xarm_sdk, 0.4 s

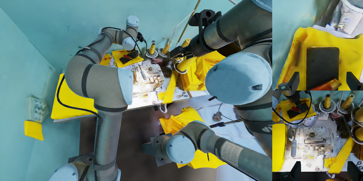R 378 -308 429, 47 0 -88, -1 -100 0, 88. L 763 -171 136, 20 -9 -98, -87 -48 -13, 87. Camera 69 4 740, 46 -19 -86, -22 -97 10
right.set_servo_cartesian([377.9, -308.2, 428.6, -179.8, -27.8, -0.7])
right.set_gripper_position(850)
left.set_servo_cartesian([763.3, -170.7, 136.5, -172.4, -10.3, -62.2])
left.set_gripper_position(848)

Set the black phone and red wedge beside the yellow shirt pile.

left.set_servo_cartesian([766.1, -173.2, 113.4, -172.4, -10.3, -62.8])
left.set_gripper_position(801)
